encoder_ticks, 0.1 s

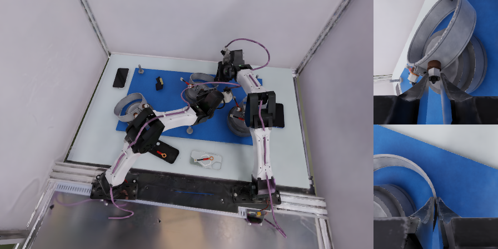R joints 7 145 124 -27 -21 6, 602 -155 60, 58 44 -69, 29 -90 -33, 5. L joints -52 136 101 3 -41 39, 467 -75 110, 92 -10 -38, -38 -46 -80, 15. Camera -149 -25 937, 47 3 -88, 3 -100 -1
2128,3693,3460,1744,1810,2115,5,1454,3590,3194,2087,1582,2491,15

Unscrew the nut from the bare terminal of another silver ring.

2130,3690,3456,1743,1810,2117,0,1472,3557,3179,2065,1621,2236,0
